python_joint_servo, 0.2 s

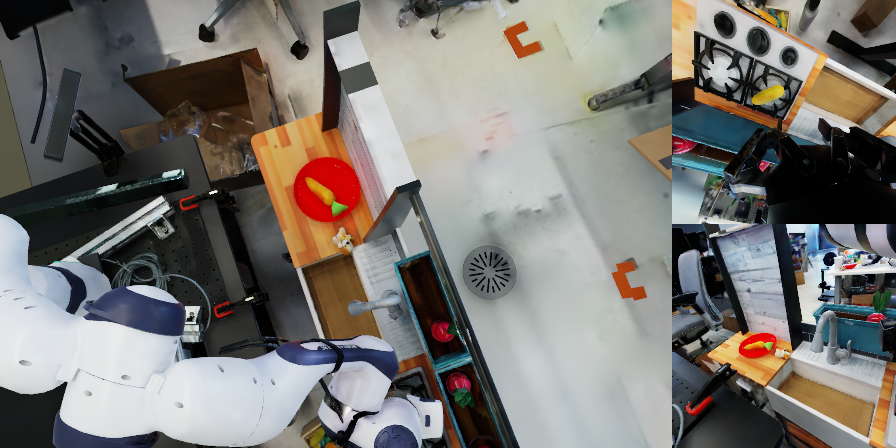R joints -37 57 1 -83 8 146 -69, 600 -416 263, 14 3 -99, -43 90 -3, 65. Camera 534 -187 1388, 5 16 -99, 95 -31 0
arm.servo_j([-0.644, 0.987, 0.021, -1.457, 0.140, 2.541, -1.198])
arm.gripper.move(0.065)

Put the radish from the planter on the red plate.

arm.servo_j([-0.610, 0.960, 0.026, -1.471, 0.181, 2.561, -1.090])
arm.gripper.move(0.067)
